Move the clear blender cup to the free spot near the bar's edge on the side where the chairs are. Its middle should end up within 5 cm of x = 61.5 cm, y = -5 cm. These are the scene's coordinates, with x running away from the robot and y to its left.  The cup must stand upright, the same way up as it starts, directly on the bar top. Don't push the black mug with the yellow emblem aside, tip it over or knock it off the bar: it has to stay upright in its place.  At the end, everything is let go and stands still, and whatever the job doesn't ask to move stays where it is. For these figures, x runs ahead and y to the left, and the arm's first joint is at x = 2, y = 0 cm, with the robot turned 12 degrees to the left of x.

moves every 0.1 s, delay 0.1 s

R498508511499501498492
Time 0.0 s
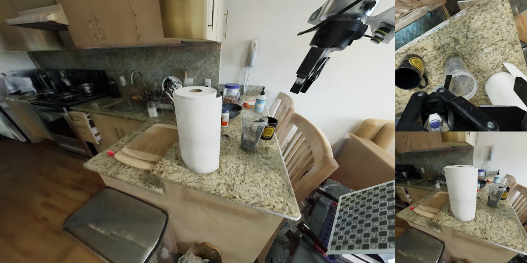C531 R571526342480598501426486434086e674472261

R496515523498501497492
R494522535498502495480
R492525544498502494486
R491526549498502494489
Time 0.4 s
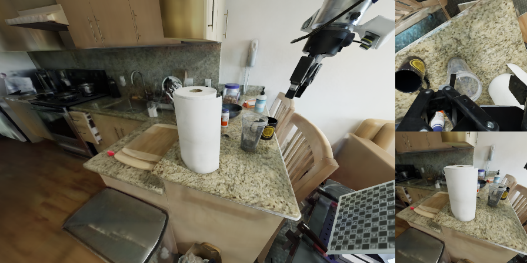C531 R571531346482598499424486436070e671470264

R492518541499501495500
R493517540500500495488
R494514538500500496488
R494513536500500496491
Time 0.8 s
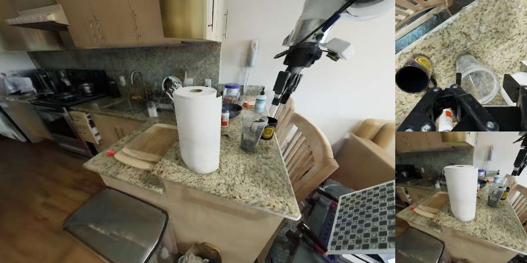C531 R569539356488599496422488439056e662467273

R495512534500500496500
R496509529501499497500
R496507526501499498493
R497504522501499498493
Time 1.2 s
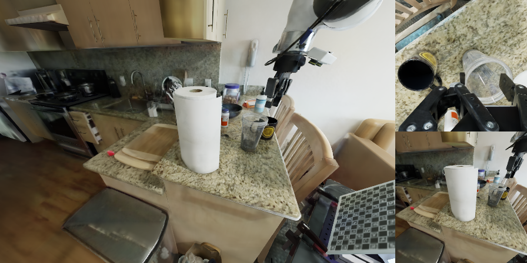C531 R567543363491599494421490440051e656466279

R499503520502499498495
R499502519
R499502518
R499502517501499499500
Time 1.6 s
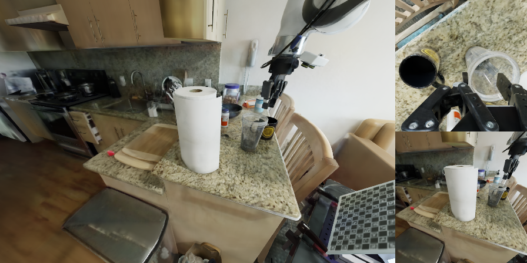C531 R566545366493600494420491440044e653466282

R500503517
R500502515
R501500513
R501498511
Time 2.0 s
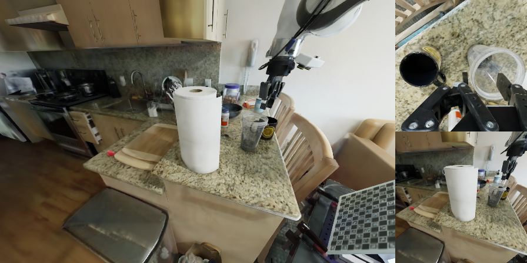C531 R566547368493600493420491441044e651466284

R501497509
R501497508
R501498508
R501498507
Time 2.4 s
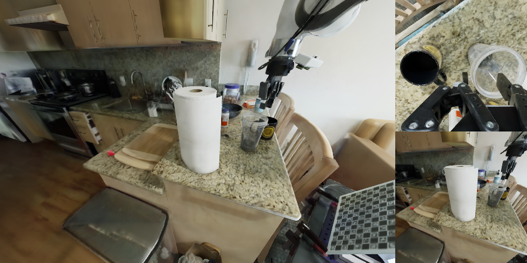C531 R566547369493600494420491440044e651466285

R500499505
R500500503
hold
hold
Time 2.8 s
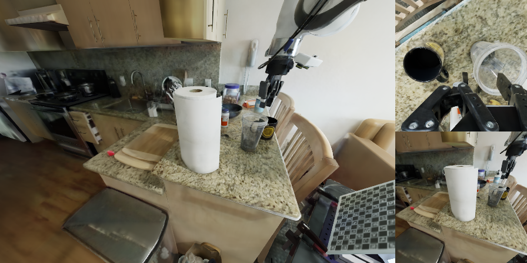C531 R566546371493600495421492439044e651466285

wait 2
R499510500
R499520500
R499529500
R500532498
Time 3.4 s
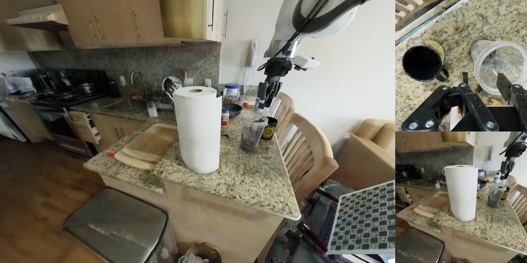C531 R565548372493600495421492439044e650466286

R501530497
R501525496
R501520496
R501516495
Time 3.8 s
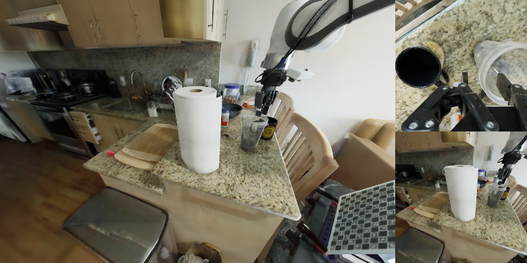C531 R565557373494600495421492439044e648466288

R501513495
R501512495
R501512495
R501512495
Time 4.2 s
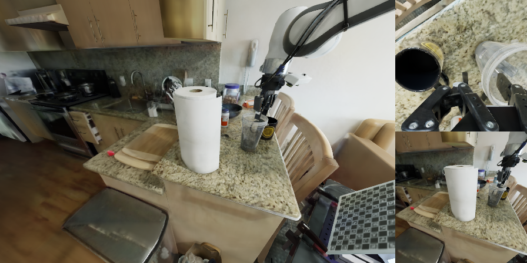C531 R565560373494600495421492439044e647466288

R501511495
R501508495500500500460
R501505495500500500460
R501504495500500500460
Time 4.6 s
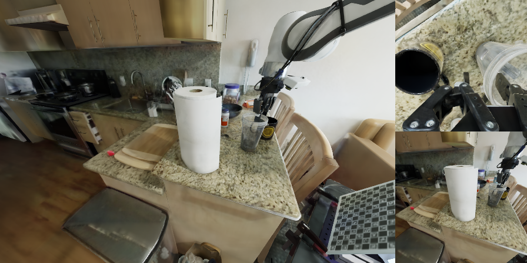C531 R565562373494600495421493439041e647466289

R502503495500500500468
R502503496500500500477
R502503496500501500486
R502502497500501500489
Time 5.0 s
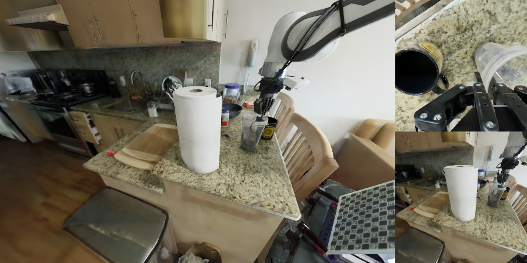C531 R565562372494600495421493439011e647466289

R503502497500501500489
R503502497500501500489
R502502497
R502502497
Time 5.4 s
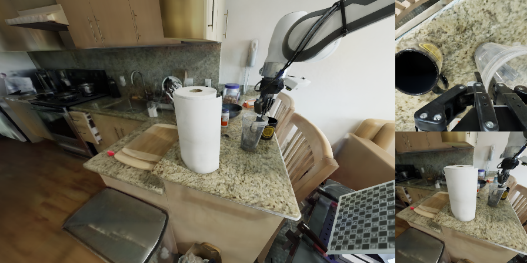C531 R565562372494600496421493439011e647466288

R502502498
R502502498
R501502498
R501503498
R501502498
R501502498
R501502498
R501502498
R501502498
R501502498
R501492499
R502482499
R504464503
R507445507
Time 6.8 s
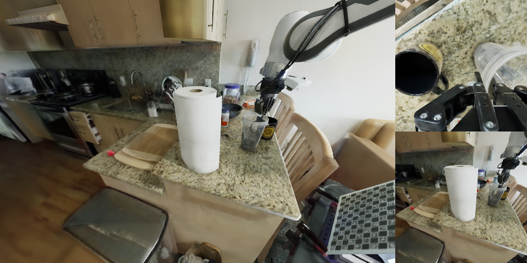C531 R565562372494600496421493439010e648466288

R509427514
R510417518
R509422519
R508430517
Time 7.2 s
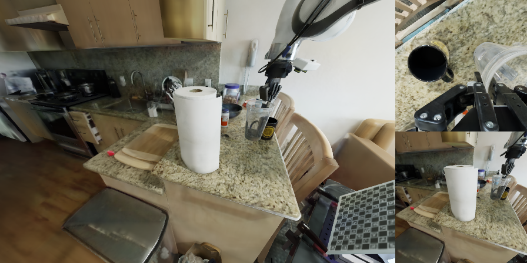C531 R568549374494600496420493440010e650466286

R505452513
R502470509
R500482506498497499490
R499488505498497499490
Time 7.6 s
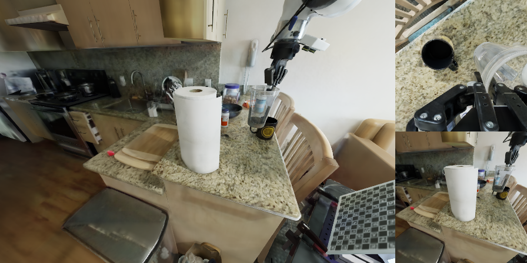C531 R570535377493600497420493441010e651466286

R498488505498497499490
R497488506
R497489505
R497492503
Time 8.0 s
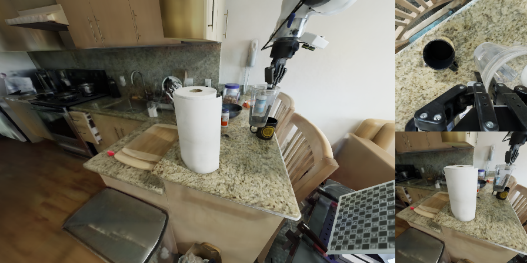C531 R570534378495600495421493440010e650466287

R498495501
R499498499
R499500498
R499501498
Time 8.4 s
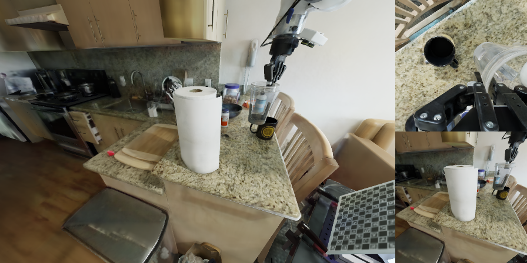C531 R570531379495600495421493439010e649466288

R499501498
R500501498
R500501498
R500501498
R500501498
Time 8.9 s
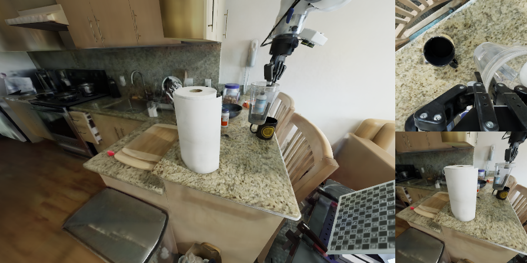C531 R569531379495600495421493439010e649466288

hold
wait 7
R507499510
R515499522
R522499533
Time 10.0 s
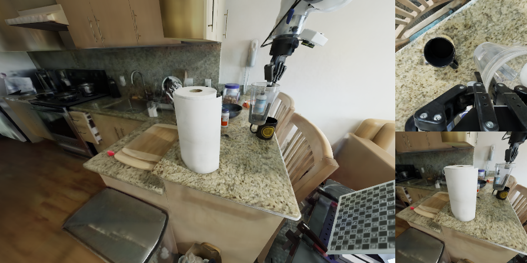C531 R570532379495600494421492439010e649466289

R525499542
R525499548
R516500539
R515500539
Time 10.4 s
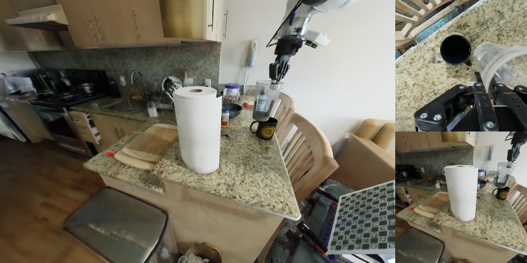C531 R579531388493600495420491440010e649466291

R516500541
R520499546
R516499537
R518499538
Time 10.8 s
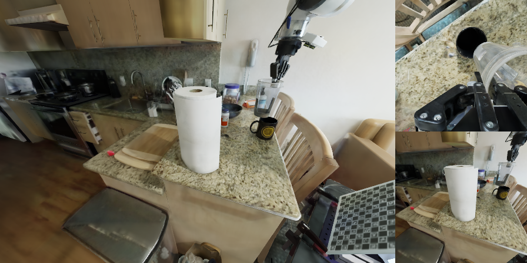C531 R584532398493600496420492440010e647467295

R518499539
R522498544
R516499536
R517502537
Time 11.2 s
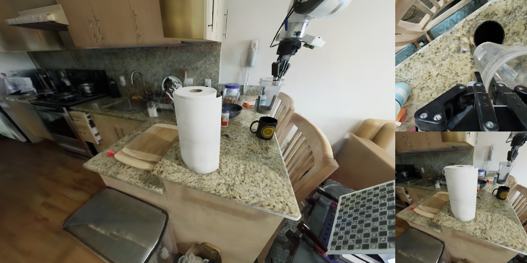C531 R591532407494600497420493440010e644468301

R517504539
R520506543
R521516543
R520526541
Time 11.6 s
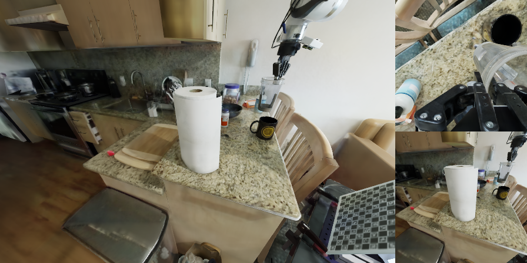C531 R597533417494600496420493440010e642470307

R517532538
R510539532
R505543526
R502543520
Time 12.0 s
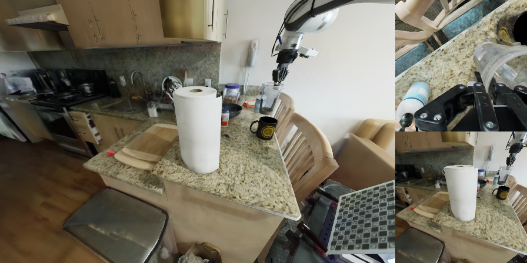C531 R602542425495600494420492440010e640472314

R500536514
R500531510
R500527508
R501524507
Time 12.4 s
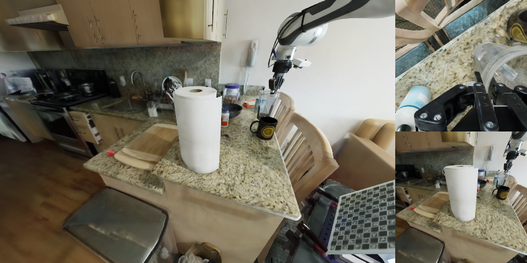C531 R602553427495600494420493440010e638474317

R500522507
R500519506
R500516507
R499514507
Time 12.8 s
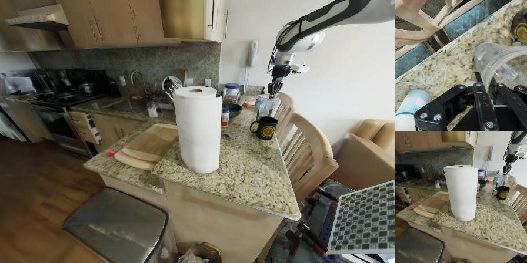C531 R603557428495600494420492440010e638474317

R499514507
R499514507
R499514506
R499512506
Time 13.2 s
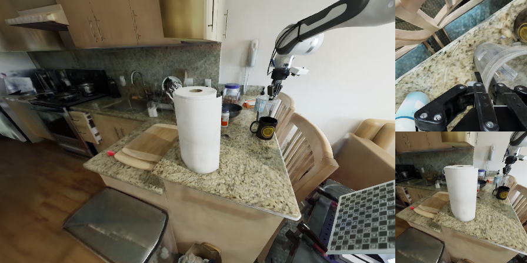C531 R603561428495600494420492440010e637474317

R499509507
R499507507
R498505507
R498505507
